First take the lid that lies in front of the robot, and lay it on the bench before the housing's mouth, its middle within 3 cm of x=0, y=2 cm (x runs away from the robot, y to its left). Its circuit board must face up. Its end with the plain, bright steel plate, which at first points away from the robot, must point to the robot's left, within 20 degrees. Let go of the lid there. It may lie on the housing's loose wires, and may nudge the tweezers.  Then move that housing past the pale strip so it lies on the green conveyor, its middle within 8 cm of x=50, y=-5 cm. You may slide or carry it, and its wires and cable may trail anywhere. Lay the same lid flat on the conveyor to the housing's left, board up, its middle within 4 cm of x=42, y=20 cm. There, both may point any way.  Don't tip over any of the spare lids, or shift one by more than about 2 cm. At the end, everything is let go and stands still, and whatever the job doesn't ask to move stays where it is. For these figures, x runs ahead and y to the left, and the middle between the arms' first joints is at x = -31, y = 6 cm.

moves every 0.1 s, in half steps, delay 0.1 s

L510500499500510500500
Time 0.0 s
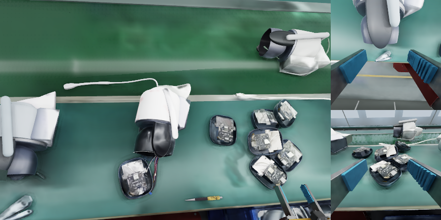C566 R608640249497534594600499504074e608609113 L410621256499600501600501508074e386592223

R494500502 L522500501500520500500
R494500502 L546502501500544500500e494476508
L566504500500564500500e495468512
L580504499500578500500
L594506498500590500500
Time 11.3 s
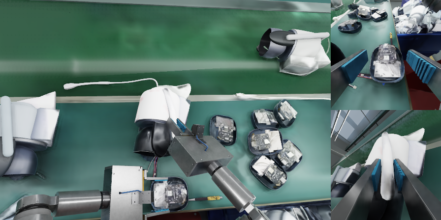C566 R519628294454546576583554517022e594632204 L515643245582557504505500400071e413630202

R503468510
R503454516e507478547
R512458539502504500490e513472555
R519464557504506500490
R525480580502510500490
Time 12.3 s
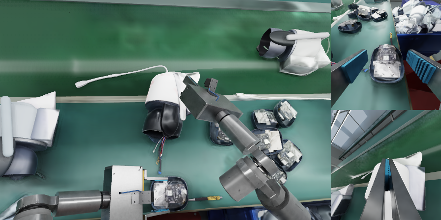C566 R529618328466544583585553507000e594619223 L515643245582557504505500400071e413630202

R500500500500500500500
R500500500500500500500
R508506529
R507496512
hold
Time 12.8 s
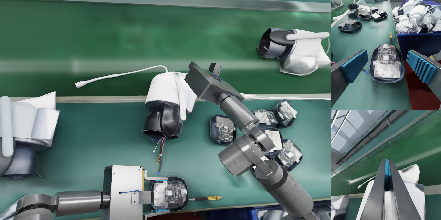C566 R533618337470543585585553503000e594614228 L515643245582557504505500400071e413630202

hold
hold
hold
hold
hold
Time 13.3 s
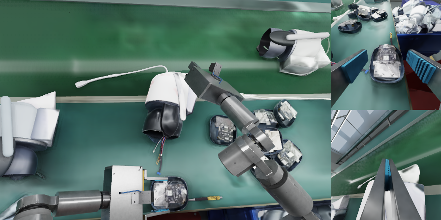C566 R533618337470543585585553503000e594614228 L515643245582557504505500400071e413630202

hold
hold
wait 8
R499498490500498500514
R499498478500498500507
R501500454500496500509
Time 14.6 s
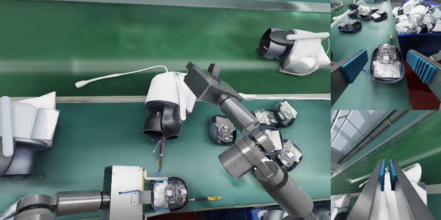C566 R532617336468543585584554504008e595615227 L515643245582557504505500400071e413630202

R500504434498492498511
R500504426498492498518
R501502422498492500515
R500504424498492500517
R502504430500494498513
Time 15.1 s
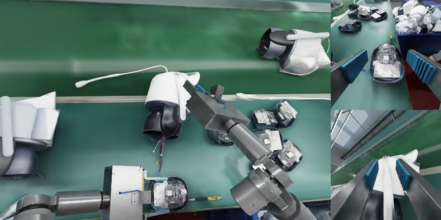C566 R531617317462544582584554510037e599622220 L515643245582557504505500400071e413630202

R501504450500496498508
R502504470498496500505
R501500486
hold
hold
